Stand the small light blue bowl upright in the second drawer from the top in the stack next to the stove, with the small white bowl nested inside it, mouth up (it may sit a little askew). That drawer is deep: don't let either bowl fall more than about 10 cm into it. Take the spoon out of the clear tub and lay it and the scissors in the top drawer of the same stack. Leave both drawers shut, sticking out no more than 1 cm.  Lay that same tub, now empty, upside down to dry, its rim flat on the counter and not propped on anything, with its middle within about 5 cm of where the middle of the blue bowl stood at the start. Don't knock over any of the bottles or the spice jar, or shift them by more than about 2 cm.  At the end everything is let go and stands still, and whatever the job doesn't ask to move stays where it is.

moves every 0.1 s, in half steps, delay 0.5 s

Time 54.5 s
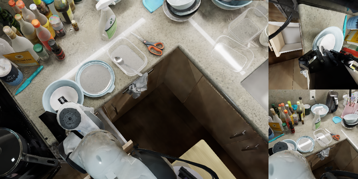C574 R428798312477593529442462573017e499663234

R502498498
R502498498
R502498498
R502498498
R502498498
R502498498
R502498498
R502498498
R505470493498500498500
R509444487496500497500
R522428470495500497518
R536422452495500497518
R541442447495500497524
R541464447495498497515
R530492461496498499509
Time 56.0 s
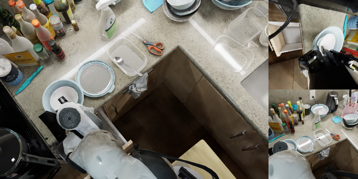C574 R428797312478593529442463573017e500663233

R517514475
R506534489
R498542500
R491546506
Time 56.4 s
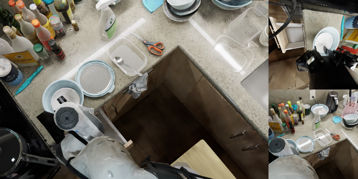C574 R431787308480594527442466574041e507658226

R487540512
R485538513
R485534515503496505500
R484530517503496505500
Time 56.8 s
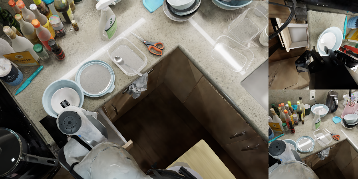C574 R435787304482595525442469575046e509656223

R484530519503496505500
R484530519
R482530521504496503500
R482526521504496503500
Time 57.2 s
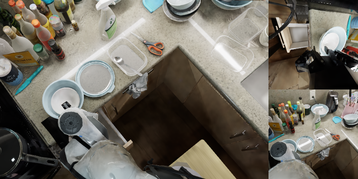C574 R435792303482595524442470575046e508657225

R482520521504496503500
R484514519505498503500
R484512517505498505500
R484510517505498505500
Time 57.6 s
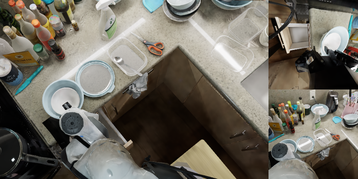C574 R435795303482595524442470575046e506658227

R483512513503498505500
R487512512
R490510508
R495504507
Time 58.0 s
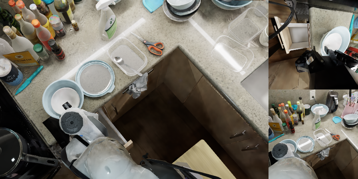C574 R435796304482595524441470575046e505659228

R497500504
hold
R502496498
R502496498
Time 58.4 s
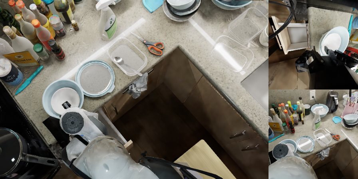C574 R434797305480595525442468575046e504660230

R505496497
R505496497
R505496497
R505496497
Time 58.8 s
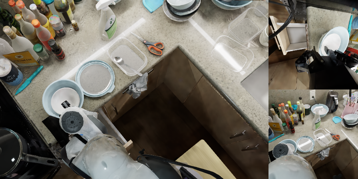C574 R433798306480595525442467574046e503661231

R503496496
R503498496
R503496496500500500460
R503498496500500500460
R503498496500500500460
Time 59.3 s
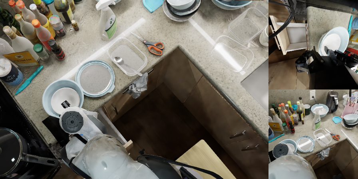C574 R433798306480595525441467574046e503661231

R503500496500500498467
R503500496500500498477
R503500496500500498486
R502500498500500500492
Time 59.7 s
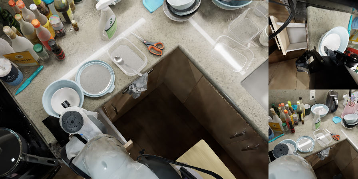C574 R433798306480595525441467574043e503661231

R502500498500500500492
R500500498500500500492
hold
hold
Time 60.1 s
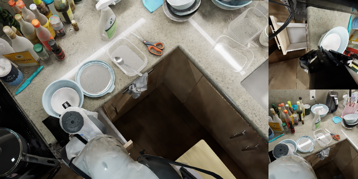C574 R433798306480595525441467574008e503660230

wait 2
R503472496504500503492
R506444491507500505492
R516412479511500506492
R523384468513500509492
R535394448507500507492
R547412430499500504492
R555436417494500499492
R541456437
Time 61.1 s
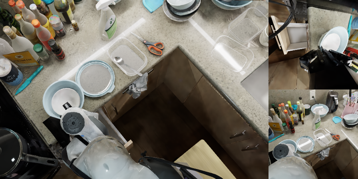C574 R434796305479594526441467574008e505659228

R541464437494498499492
R541468437492498498492
R545470429491498496492
R533470446494498499492
